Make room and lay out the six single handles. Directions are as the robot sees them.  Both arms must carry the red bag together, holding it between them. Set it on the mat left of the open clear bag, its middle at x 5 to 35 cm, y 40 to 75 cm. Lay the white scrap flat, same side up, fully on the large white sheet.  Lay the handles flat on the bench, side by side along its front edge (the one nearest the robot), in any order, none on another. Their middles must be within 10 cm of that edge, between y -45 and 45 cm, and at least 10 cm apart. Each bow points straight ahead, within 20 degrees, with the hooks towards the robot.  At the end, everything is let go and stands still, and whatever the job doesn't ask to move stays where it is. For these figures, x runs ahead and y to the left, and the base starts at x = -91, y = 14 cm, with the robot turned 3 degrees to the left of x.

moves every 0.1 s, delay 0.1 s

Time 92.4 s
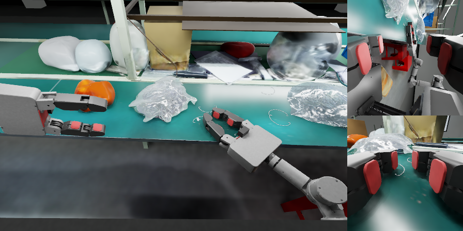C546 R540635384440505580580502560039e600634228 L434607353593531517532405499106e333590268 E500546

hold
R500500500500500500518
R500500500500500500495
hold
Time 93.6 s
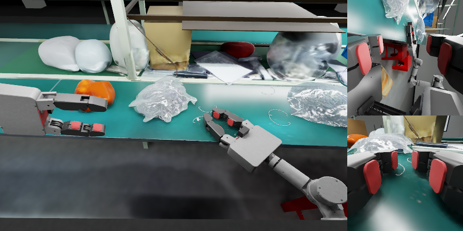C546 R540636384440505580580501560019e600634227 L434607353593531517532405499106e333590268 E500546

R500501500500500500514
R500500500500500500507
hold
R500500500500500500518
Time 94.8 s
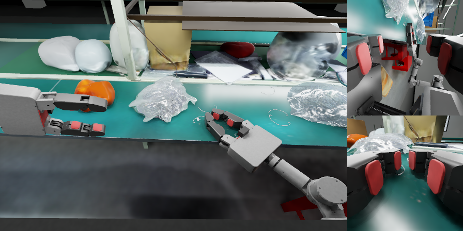C546 R540636384441505580580501559031e600634227 L434607353593531517532405499106e333590268 E500546

R500501500500500500509
hold
R500500500500500500515
hold
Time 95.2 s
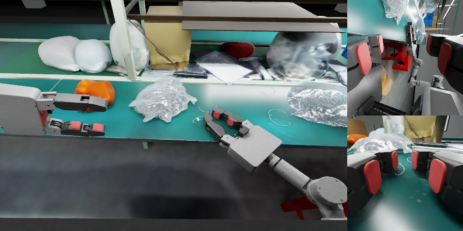C546 R540636384441505580580502559040e600634227 L434607353593531517532405499106e333590268 E500546

hold
R500501500500500500518
R500501500500500500495
hold
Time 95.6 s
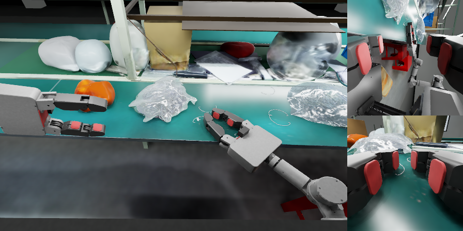C546 R540636384441505580580502559012e600634227 L434607353593531517532405499106e333590268 E500546

R500500500500500500526
R500500500500500500495
R500501500500500500506
R500501500500500500523
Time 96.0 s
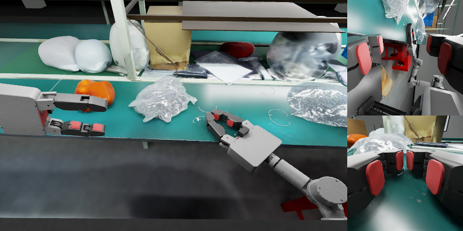C546 R540636384441505580580502559041e600634227 L434607353593531517532405499106e333590268 E500546

R500500500500500500495
R500500500500500500508
R500501500500500500510
hold
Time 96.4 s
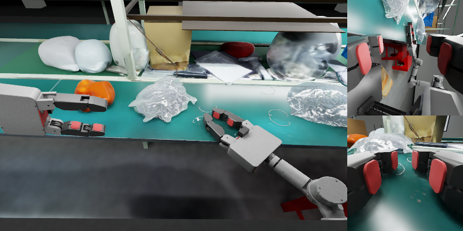C546 R540636384441505580580502559018e600634227 L434607353593531517532405499106e333590268 E500546

R500500500500500500515
R500501500
R500502500
R500501500501500500518
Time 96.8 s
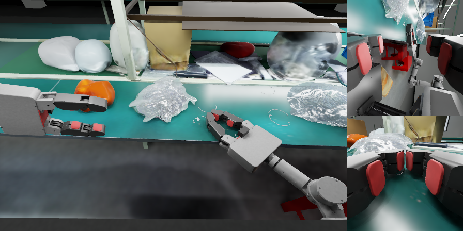C546 R540636384440505580580502560041e600634227 L434607353593531517532405499106e333590268 E500546

R500501500501500500495
hold
R500501500500500500525
hold
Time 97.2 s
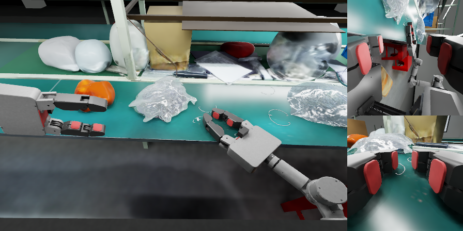C546 R540636384440505580580501560033e600634227 L434607353593531517532405499106e333590268 E500546

R500501500500500500506
R500501500500500500518
R500500500500500500495
R500500500500500500510
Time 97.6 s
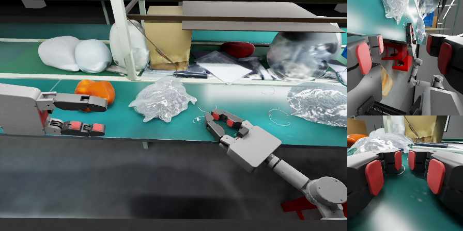C546 R540636384440505580580501560034e600634227 L434607353593531517532405499106e333590268 E500546

R500501500500500500510
hold
R500500500500500500516
hold
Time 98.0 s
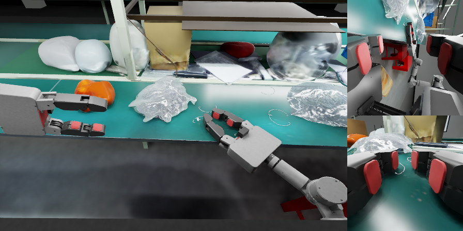C546 R540636384440505580580501560040e600634227 L434607353593531517532405499106e333590268 E500546

hold
R500501500500500500517
hold
hold
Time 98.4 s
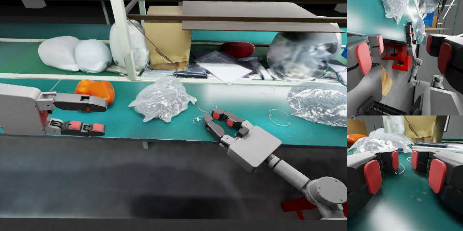C546 R540636384440505580580501560011e600634227 L434607353593531517532405499106e333590268 E500546

R500500500500500500523
hold
hold
R500500500500500500521
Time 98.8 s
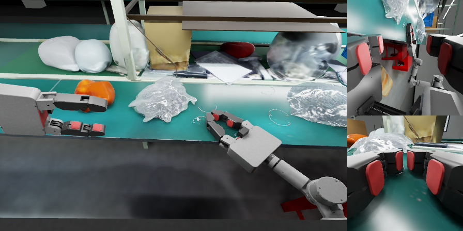C546 R540636384441505580580501560041e600634227 L434607353593531517532405499106e333590268 E500546

R500501500500500500495
R500501500500500500508
R500500500500500500515
hold
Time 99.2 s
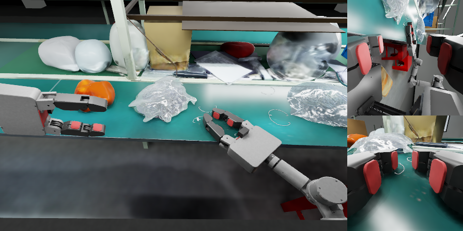C546 R540636384441505580580501560026e600634227 L434607353593531517532405499106e333590268 E500546

R500501500500500500508
R500501500500500500510
hold
R500500500500500500515
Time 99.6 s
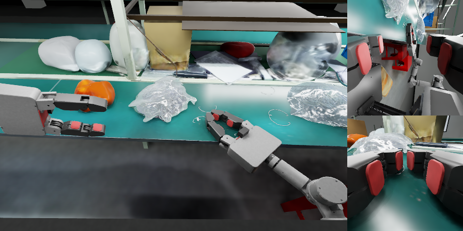C546 R540636384441505580580501559040e600634227 L434607353593531517532405499106e333590268 E500546

hold
hold
R500501500500500500518
hold
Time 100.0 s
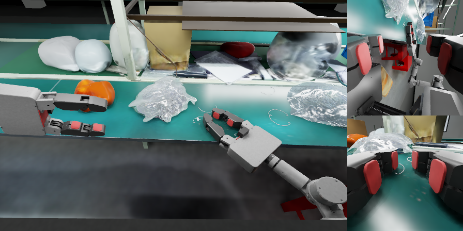C546 R540636384441505580580501559038e600634227 L434607353593531517532405499106e333590268 E500546

hold
R500500500500500500520
R500500500500500500495
hold
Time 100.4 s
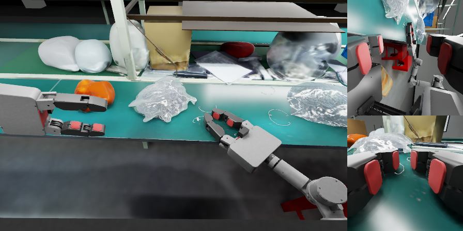C546 R540636384441505580580501560016e600634227 L434607353593531517532405499106e333590268 E500546

R500501500500500500522
hold
R500500500500500500507
R500500500500500500516
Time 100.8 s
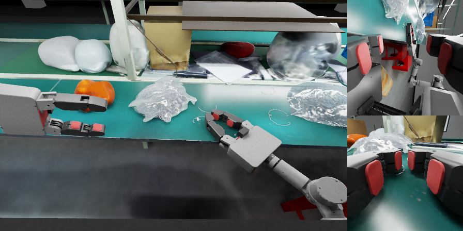C546 R540636384441505580580501559041e600634227 L434607353593531517532405499106e333590268 E500546

hold
R500501500500500500508
R500501500500500500512
hold
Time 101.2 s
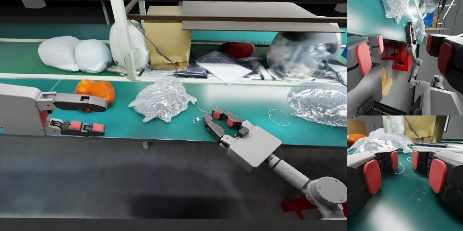C546 R540636384441505580580501559021e600634227 L434607353593531517532405499106e333590268 E500546

R500500500500500500512
hold
hold
R500501500500500500518
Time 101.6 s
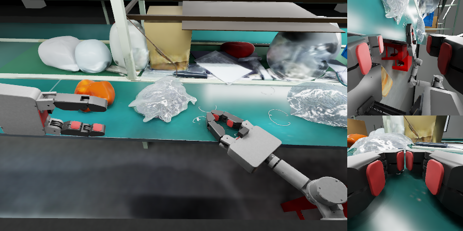C546 R540636384441505580580501560042e600634227 L434607353593531517532405499106e333590268 E500546

R500501500500500500495
hold
R500500500500500500517
hold
